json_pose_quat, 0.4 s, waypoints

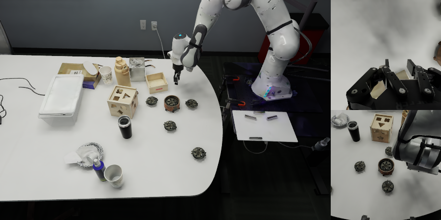R 501 -165 72, 1 1 -100, 21 98 1, 46. Camera 533 977 1140, 3 -64 -77, -100 -4 0
{"arm": {"position": [0.501, -0.165, 0.072], "rotation": [0.004, 0.108, 0.994, 0.004], "gripper": 0.046}}

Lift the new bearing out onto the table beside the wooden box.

{"arm": {"position": [0.530, 0.001, 0.084], "rotation": [-0.005, 0.002, 1.000, 0.001]}}
